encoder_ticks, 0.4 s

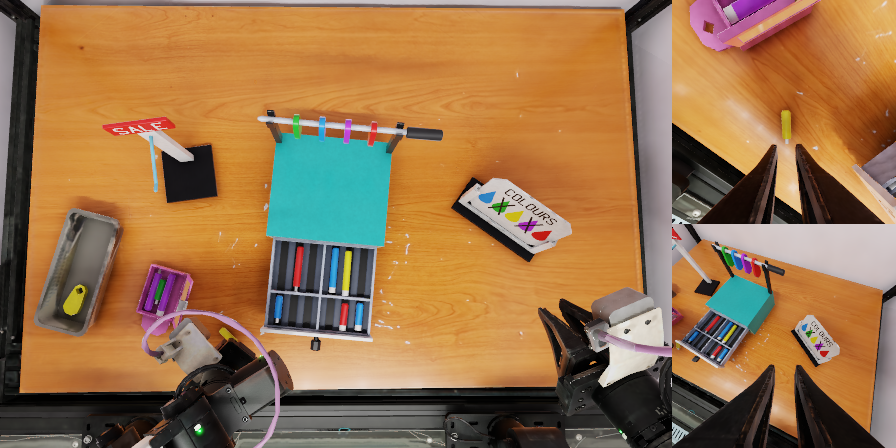R joints 1 51 66 -63 -14 -14, 235 -262 281, 65 25 -72, 35 -94 0, 18. L joints -59 79 39 -50 -16 -105, 145 160 45, 24 12 -96, 72 -69 9, 17. Camera 298 -3 755, 8 -2 -100, 0 -100 2
2056,2629,2801,1335,1894,1886,18,1381,2941,2497,1480,1870,856,17

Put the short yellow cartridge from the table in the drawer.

2056,2629,2801,1335,1894,1886,18,1377,2939,2486,1483,1854,828,18
